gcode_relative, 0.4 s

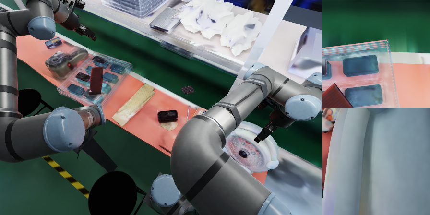R 397 -550 248, -26 9 -96, 91 -32 -27, 86. L 368 369 430, 48 2 -88, 1 -100 -2, 87. Camera -85 -344 944, 46 29 -84, 53 -85 -1

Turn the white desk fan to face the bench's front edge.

T1 G91 G1 X0.6 Y4.0 Z-3.0 A0.1 B-0.2 C7.3 S45.7
